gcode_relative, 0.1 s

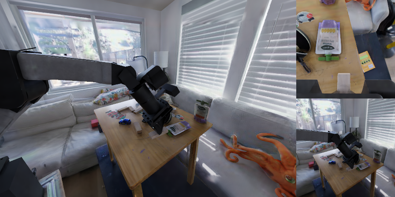R 517 -239 83, 52 -19 -83, -27 -96 5, 22. Camera 288 -477 355, 57 73 -38, 78 -63 -3

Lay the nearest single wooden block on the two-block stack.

G91 G1 X0.3 Y5.9 Z0.9 A-0.7 B0.2 C4.0 S0.0
